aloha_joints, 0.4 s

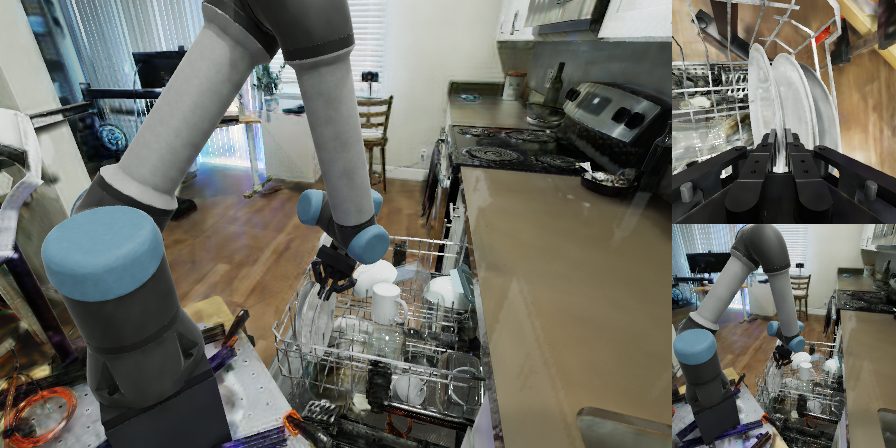R joints -185 -49 125 -146 -83 139, 398 127 -148, -32 15 -94, -52 80 30, 7. Camera 32 -425 435, 51 71 -49, 81 -58 1
[-3.233, -0.863, 2.186, -2.554, -1.456, 2.427, 0.08]

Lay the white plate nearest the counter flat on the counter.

[-3.231, -0.872, 2.192, -2.562, -1.454, 2.430, 0.00]
